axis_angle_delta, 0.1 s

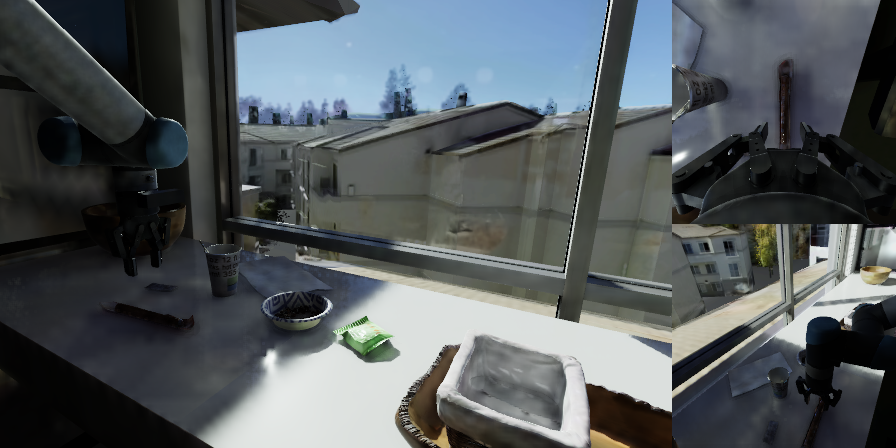R 442 248 122, 0 0 -100, -99 -14 0, 50. Camera 14 -456 380, 85 49 -22, 50 -86 2

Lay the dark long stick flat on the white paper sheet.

position: -0.2 -0.1 -3.8; gripper: 5.0
